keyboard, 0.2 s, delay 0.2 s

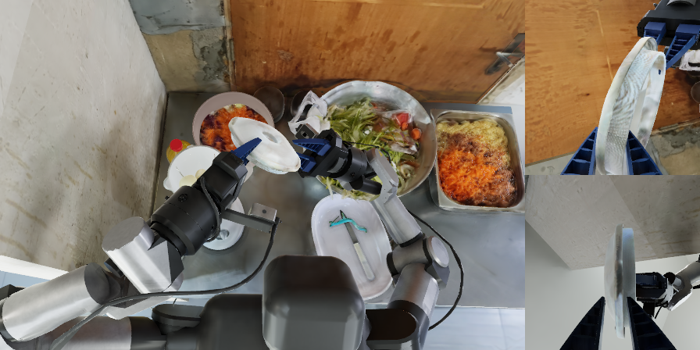R 74 751 331, -70 -71 -8, -57 63 -52, 21. L -9 661 293, 58 28 77, -21 96 -19, 24. Camera 1261, 1 94 34, 100 -1 0

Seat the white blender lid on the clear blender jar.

R> d1 f1 w1 x4 L> r1 x24
